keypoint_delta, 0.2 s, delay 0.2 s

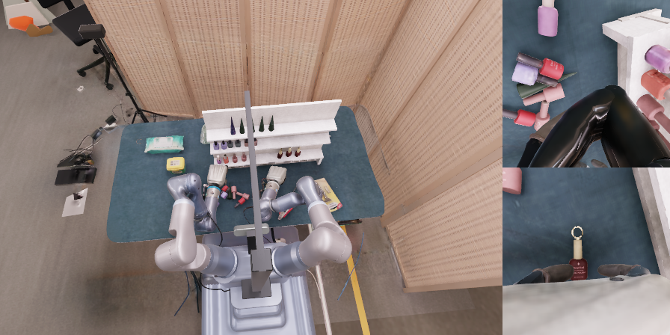R 104 1224 559, -24 96 15, 25 -8 96, 28, tips -12 93 117, -30 119 141, -36 77 107, -45 70 82, -59 66 70. L -131 1181 559, 34 90 29, 6 -32 94, 21, tips -1 92 113, 17 114 144, 21 79 91, 37 76 80, 50 77 62. Camera 1289, 0 89 46, 100 0 0

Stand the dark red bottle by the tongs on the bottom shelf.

R470526509515503469517510483t500500500i500500500l500500500 L500500500500498506499502494t500500499i500499500
